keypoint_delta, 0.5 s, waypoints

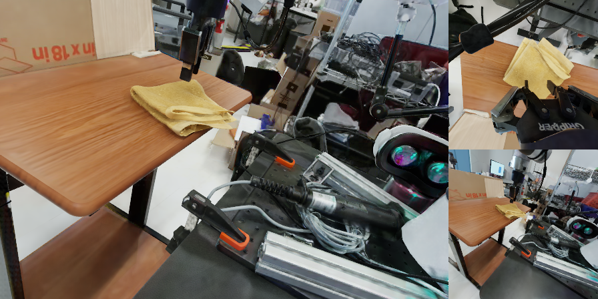R -14 199 585, 0 100 0, -16 0 -99, 53. Camera 279, 15 52 84, 96 -28 0

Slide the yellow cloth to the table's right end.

R501530501499501494500501503
